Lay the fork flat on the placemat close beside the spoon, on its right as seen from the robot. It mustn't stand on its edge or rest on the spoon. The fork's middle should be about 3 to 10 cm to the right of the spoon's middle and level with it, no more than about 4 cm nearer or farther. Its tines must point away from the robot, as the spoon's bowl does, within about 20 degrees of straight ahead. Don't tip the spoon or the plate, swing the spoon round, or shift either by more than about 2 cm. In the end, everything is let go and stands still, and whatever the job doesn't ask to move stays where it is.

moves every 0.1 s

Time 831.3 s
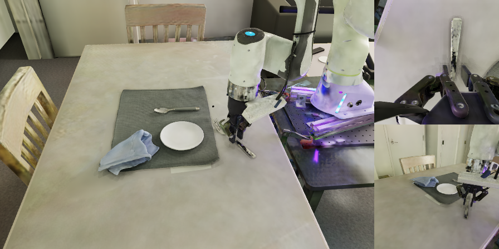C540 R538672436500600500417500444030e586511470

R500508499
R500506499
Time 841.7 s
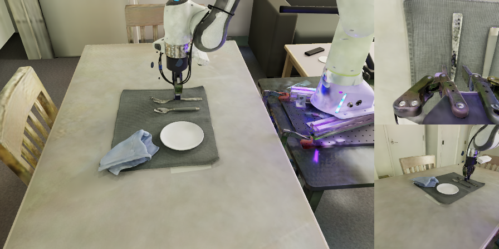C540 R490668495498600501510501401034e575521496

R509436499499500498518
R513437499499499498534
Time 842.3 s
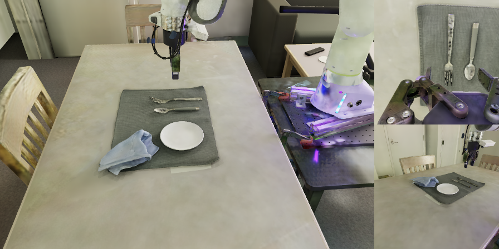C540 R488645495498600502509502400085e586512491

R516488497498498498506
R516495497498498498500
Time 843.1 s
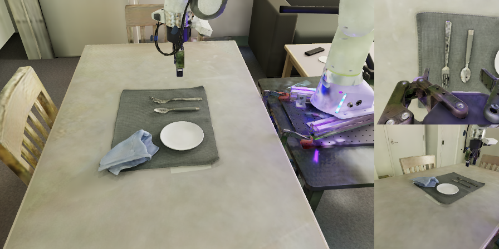C540 R492643494500600500511500401088e589510490

R502499499
hold
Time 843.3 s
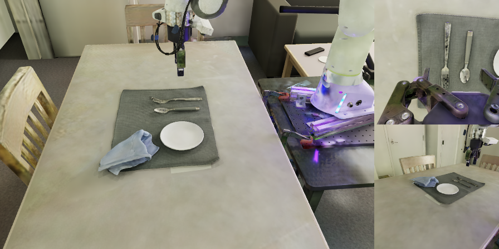C540 R493643494500600500511500401088e590509490

hold
R498501501
R498501501
R498501501
R498501500
R498501500
R498501500
R498501500
R498501500
R498501500
R498501500
R498501500
R498501500
R498501500
R498501500
R498500500
R498500500
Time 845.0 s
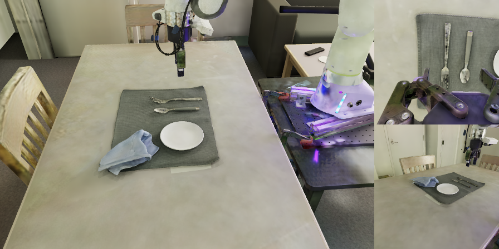C540 R493643494500600499511499401088e590509490

hold
hold
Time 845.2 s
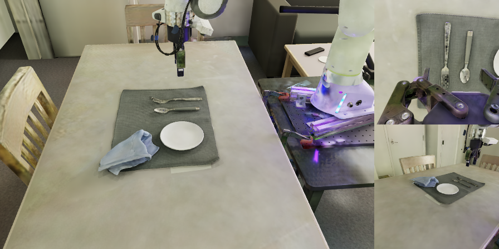C540 R493643494500600499511499401088e590510490

done
